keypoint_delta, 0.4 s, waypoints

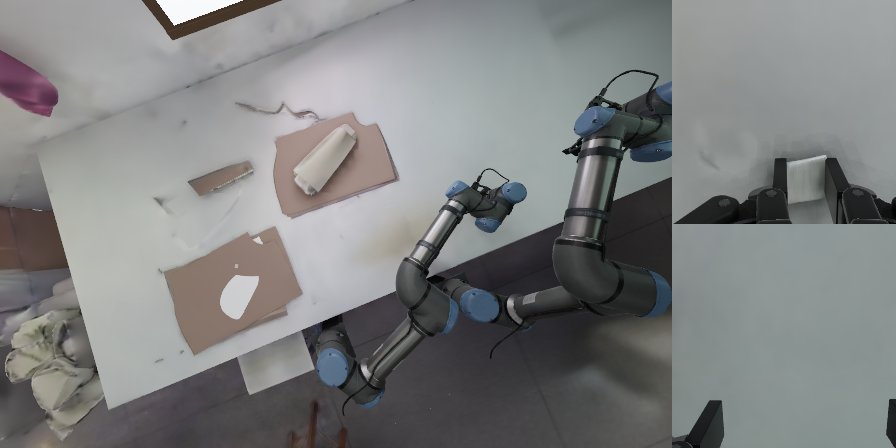R 843 921 373, 0 100 0, 55 0 84, 88. L 629 1222 189, -1 100 0, 46 0 89, 23. Camera 1238, 0 100 8, 100 0 0

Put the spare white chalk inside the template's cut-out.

R500500500 L376397466489501481510501521
